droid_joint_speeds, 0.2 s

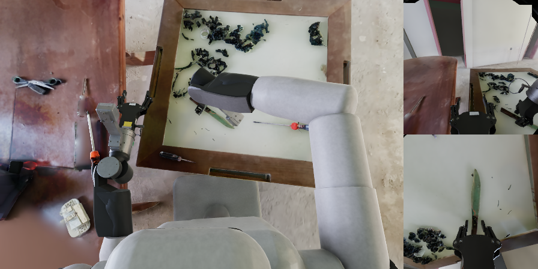R joints 82 6 -120 -63 -67 -52 13, 455 13 18, 9 10 -99, -74 68 0, 39. L joints 23 9 -2 -120 -7 24 -7, 461 225 174, 95 -13 -29, -14 -99 -1, 70. Camera 161 -20 893, 21 5 -98, -6 -100 -7

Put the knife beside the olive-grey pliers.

[-0.01, 0.01, -0.01, 0.00, -0.02, 0.02, -0.01, 1.00, 0.00, 0.00, 0.00, 0.00, 0.00, 0.00, 0.00, 0.00]
